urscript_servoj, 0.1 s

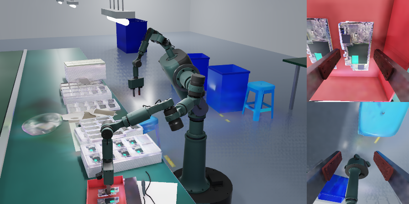R joints 74 25 77 108 105 -28 -113, 414 -614 43, -2 8 -100, -80 -60 -4, 55. L joints -37 33 35 -64 -108 66 -3, 673 668 27, 3 0 -100, 3 -100 0, 56. Base. Head 11 62. Camera 640 1836 871, -14 -93 -34, -99 15 0
servoj([1.2907, 0.4383, 1.3455, 1.8807, 1.8246, -0.4806, -1.9727]) # right
rq_move(93) # right
servoj([-0.6469, 0.5786, 0.6160, -1.1102, -1.8789, 1.1434, -0.0586]) # left
rq_move(90) # left
set_base([0.000, 0.000, 0.0000])
set_head([0.1928, 1.0820])

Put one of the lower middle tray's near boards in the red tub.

rq_move(96) # right
servoj([-0.6726, 0.5705, 0.6119, -1.1220, -1.8712, 1.1686, -0.0643]) # left
rq_move(66) # left
set_base([0.000, 0.000, -0.0003])
set_head([0.1902, 1.0800])
